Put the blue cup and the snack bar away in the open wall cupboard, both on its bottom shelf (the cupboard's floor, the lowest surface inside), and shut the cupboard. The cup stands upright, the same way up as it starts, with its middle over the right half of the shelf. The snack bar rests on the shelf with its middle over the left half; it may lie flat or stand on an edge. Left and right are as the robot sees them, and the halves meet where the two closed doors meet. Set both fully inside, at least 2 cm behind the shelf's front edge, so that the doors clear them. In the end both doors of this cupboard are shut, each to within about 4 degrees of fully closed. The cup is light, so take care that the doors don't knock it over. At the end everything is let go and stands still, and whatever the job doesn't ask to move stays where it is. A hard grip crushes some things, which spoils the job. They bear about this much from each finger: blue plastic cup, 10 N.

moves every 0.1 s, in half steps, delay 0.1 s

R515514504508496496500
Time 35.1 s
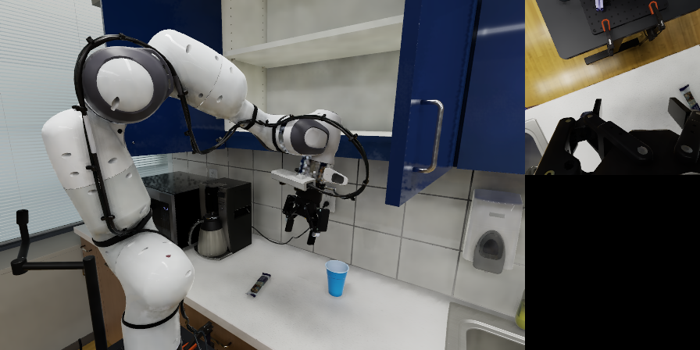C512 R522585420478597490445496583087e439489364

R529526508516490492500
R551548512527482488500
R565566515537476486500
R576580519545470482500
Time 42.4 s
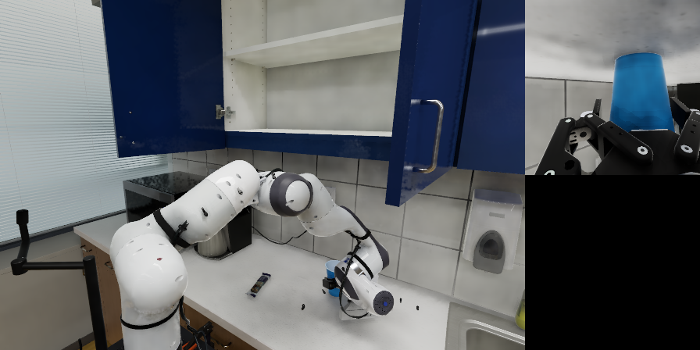C512 R573662497488538592401500487087e505548414

hold
R497500498
R497500498
hold
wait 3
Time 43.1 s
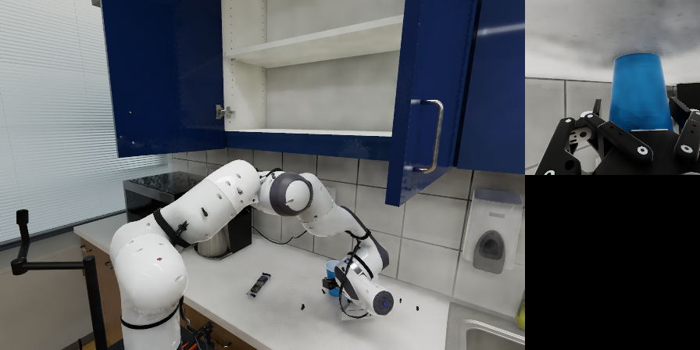C512 R573662496488538592401499487087e505547414

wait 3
R501500498501500498491
R501500498501500498491
R501500498501498498493
hold
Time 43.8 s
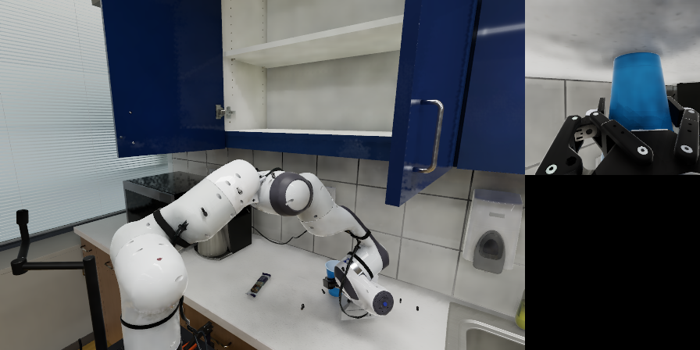C512 R573662496488538592401499487078e505547414

hold
hold
hold
hold
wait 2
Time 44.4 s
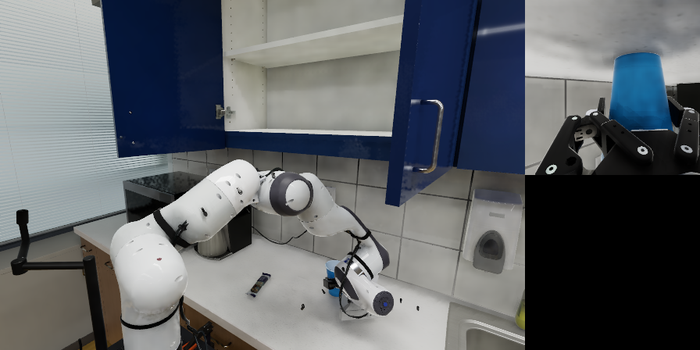C512 R573662496488538592401500487078e505547414

R499488502
R499476502
R499452502
R497432500
R491402493
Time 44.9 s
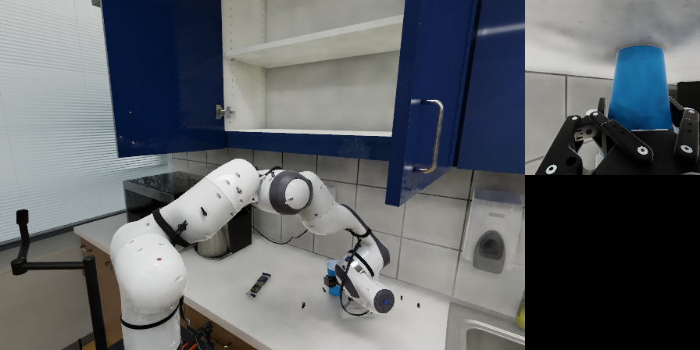C512 R574659497488537592401501487078e505545413

R482382484
R466360459495502506500
R452346435494504508500
R440340415494506508500
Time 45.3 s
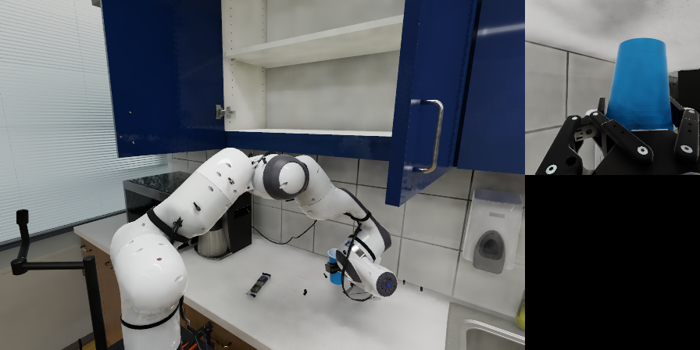C512 R574642496489535593401504487078e501534410

R431338406494506508500
R427336402495506509500
R424338402495506509500
R424338405495506509500
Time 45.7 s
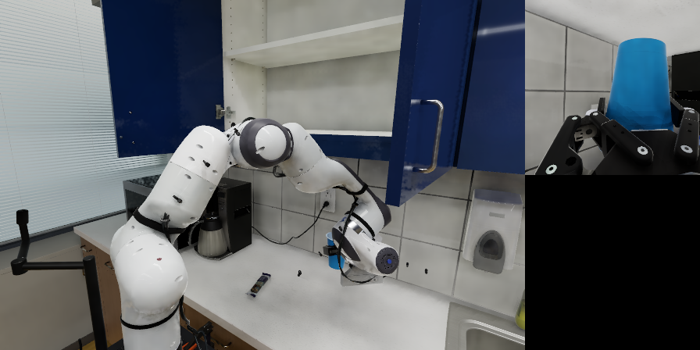C512 R569619485491536593401504488078e490514401

R426338407497508508500
R431336410497510508500
R434336413497512508500
R443334417497514508500
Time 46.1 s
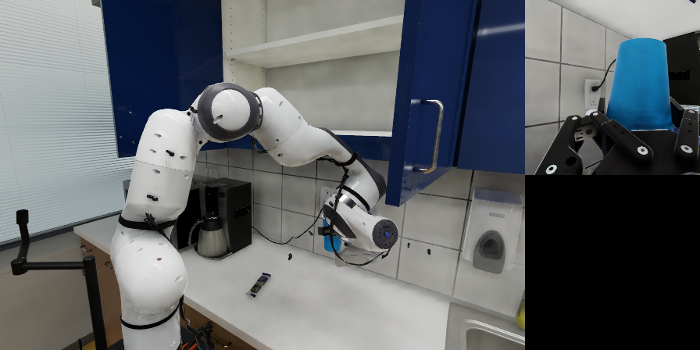C512 R560595473492536593401503490078e473499388

R451332423495518506500
R460330431495522506500
R467328439497526508500
R475326445497530508500
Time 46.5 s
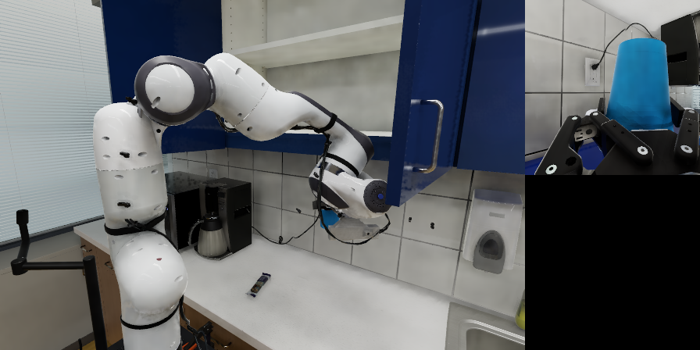C512 R555570463498536593400503496078e454491374

R481326452498532506500
R490324461498534506500
R495324468498536506500
R502326471499538507500
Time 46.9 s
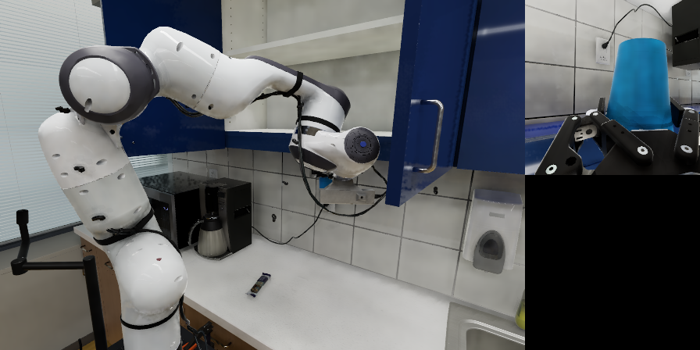C512 R552542457510536593401503510078e436490362

R510324475499540507500
R516320477499542507500
R522318479499542507500
R525328481499540507500
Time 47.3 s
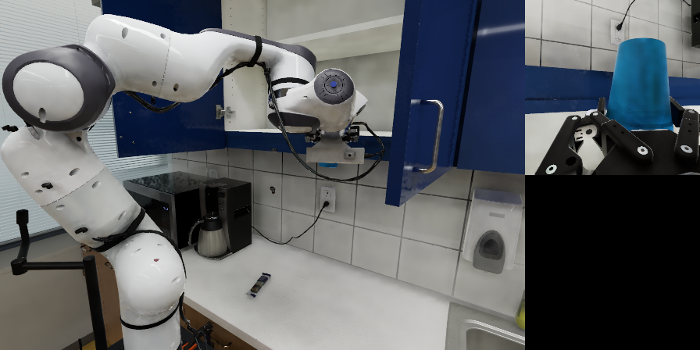C512 R551516454526537589404503527078e422492357

R526338483502538507500
R530366485502532507500
R531388486502528507500
R532428492504520508500
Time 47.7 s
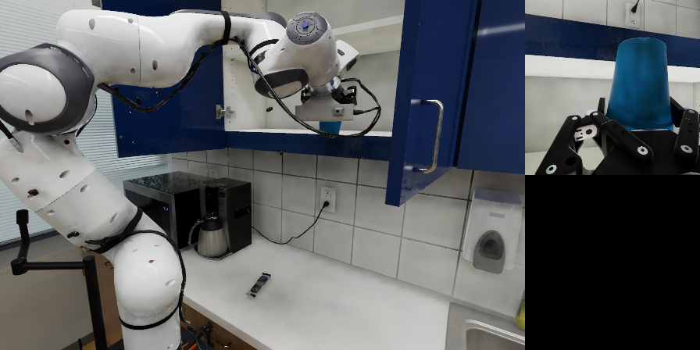C512 R551494452539537584409503541078e416494357

R531458493504514508500
R530478498502510507500
R530486498502510507500
R528488499502508507500
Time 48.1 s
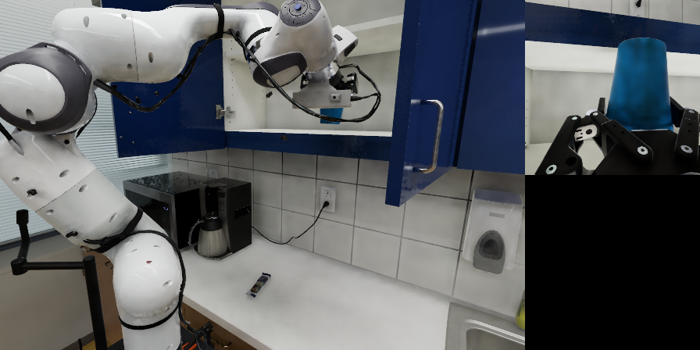C512 R551488451542537583410503544078e416494359

R528486499503508505500
R526488500502508504500
R517492501502506504500
R510494500
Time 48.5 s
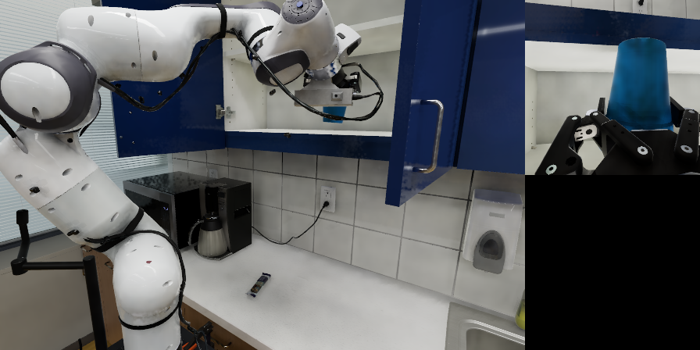C512 R554487451544538582412501547078e417493359

R503496500
hold
hold
R496502499
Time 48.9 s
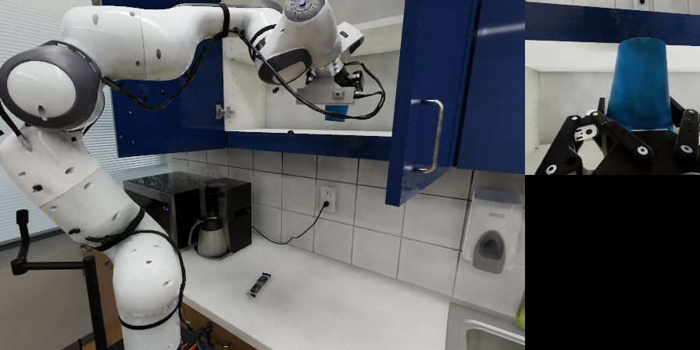C512 R555486451544538581412499548078e418493360

R496502499
R496502499
R496502499
R496502499
R496502499
R497502498
R497502498
R497502498
R497502498
R497504498
R497504498
R498504499
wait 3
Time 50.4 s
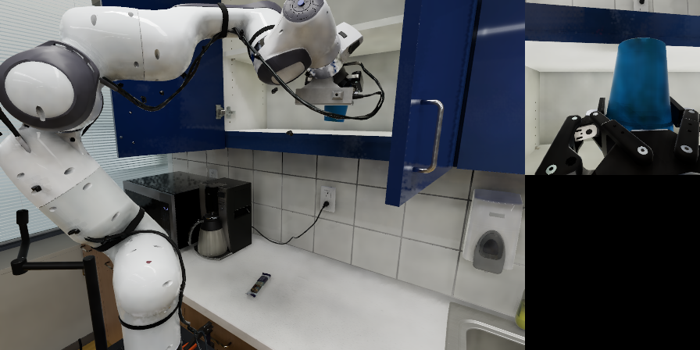C512 R554487451544538581412499548078e418493360

hold
R514502521
R530502543
R555506579
R577506609
R602504638
R619502659
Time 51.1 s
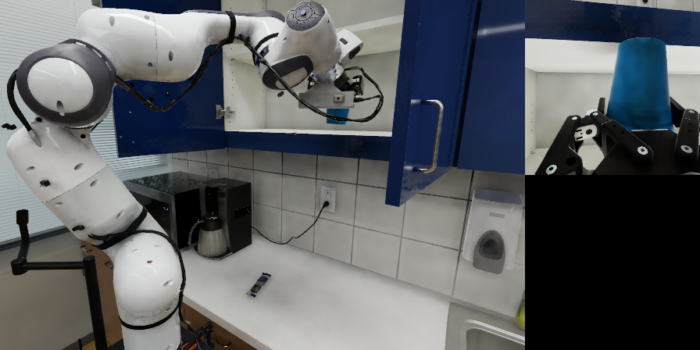C512 R560489461546539580413501549078e426491365

R626502664
R628502664
R619506644
R607508627
